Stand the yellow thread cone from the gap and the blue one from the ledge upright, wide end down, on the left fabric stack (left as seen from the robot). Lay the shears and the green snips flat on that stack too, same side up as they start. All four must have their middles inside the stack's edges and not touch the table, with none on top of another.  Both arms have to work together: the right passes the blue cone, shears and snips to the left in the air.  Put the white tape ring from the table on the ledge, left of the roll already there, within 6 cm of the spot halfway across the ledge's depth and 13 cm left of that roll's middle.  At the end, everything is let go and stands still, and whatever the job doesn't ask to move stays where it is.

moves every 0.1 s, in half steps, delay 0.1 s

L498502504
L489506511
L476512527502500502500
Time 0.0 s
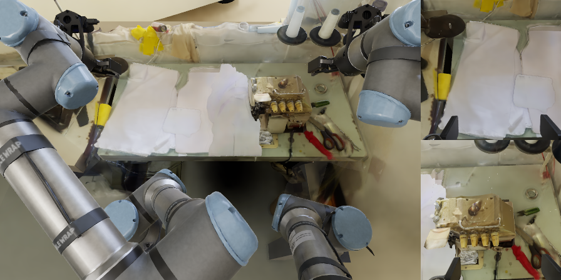C561 R580631373502586551600500497088 L420636378503589546600498497087

L460522544504500502500
L442534563506500502500
L428546578508500504500
L413560593510500505500
L400574605512500505500
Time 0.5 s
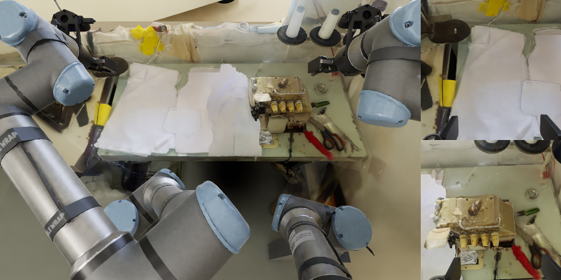C561 R580631373502586551600500497088 L412640387502588548600499497087

L390588612514502507500
L383602616516502507500
L381614618516502507500
L382628614518502509500
L384640610518502509500
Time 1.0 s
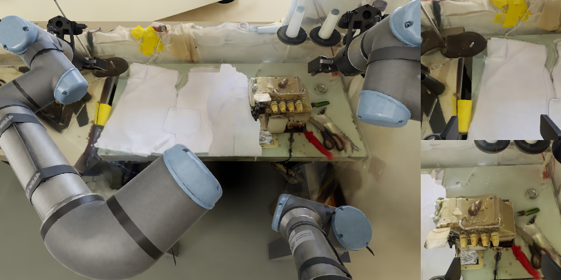C561 R580631373502586551600500497088 L397653402500584554600503496087

L388650602517502511500
L395658592517502511500
L403662581519502511500
L414666567519502511500
L427666554519502511500
